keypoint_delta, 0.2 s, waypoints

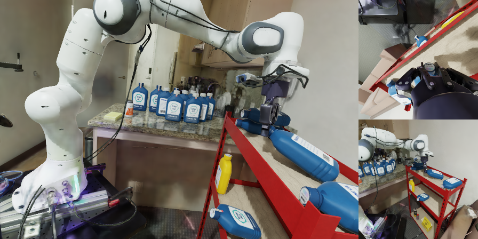R 311 152 540, 5 99 -10, 67 4 74, 38. Camera 342, 4 27 96, 99 -15 0

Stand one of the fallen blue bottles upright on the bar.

R486447515556498513505493456
